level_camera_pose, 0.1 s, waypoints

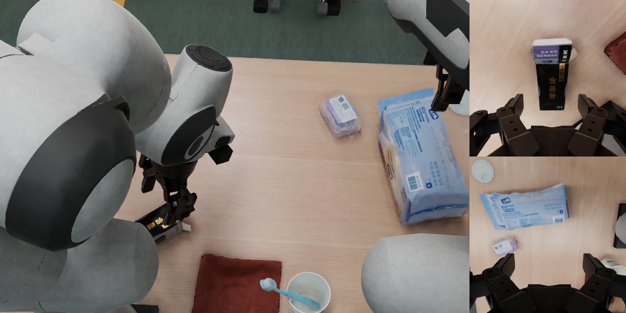R 302 685 570, 0 100 -1, -5 -1 -100, 85. L -135 912 487, -30 93 -20, 55 0 -84, 69. Camera 1006, 0 84 54, 100 0 0
R576671392500600499495499400085 L466728372470593480555500416069

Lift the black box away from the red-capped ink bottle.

L467729371469593479555500417069
